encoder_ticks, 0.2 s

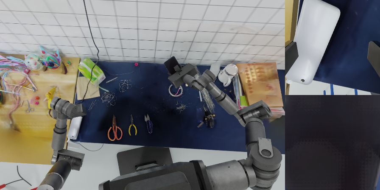R joints 141 -60 -130 -94 34 79 13, 599 -293 99, 67 9 -74, 35 -91 21, 79. L joints -114 -90 118 -113 -16 133 -37, 439 336 102, 0 0 -100, -1 -100 0, 61. Camera 121 20 1287, 29 -7 -95, -22 -98 0
3656,1369,566,974,2429,2947,2191,79,748,1026,3393,764,1866,3564,1628,61

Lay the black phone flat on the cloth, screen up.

3691,1380,545,1013,2506,2946,2084,38,748,1026,3393,764,1866,3564,1628,60
